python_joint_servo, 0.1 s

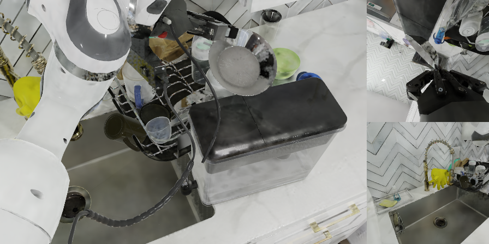R joints 60 31 -48 -70 -39 116 54, 762 173 378, 62 -64 -45, 52 77 -37, 5. Camera 259 7 832, 51 27 -82, 46 -89 -1
arm.servo_j([1.046, 0.549, -0.832, -1.217, -0.679, 2.030, 0.946])
arm.gripper.move(0.005)

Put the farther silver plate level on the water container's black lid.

arm.servo_j([1.121, 0.445, -0.858, -1.444, -0.812, 2.115, 0.890])
arm.gripper.move(0.000)
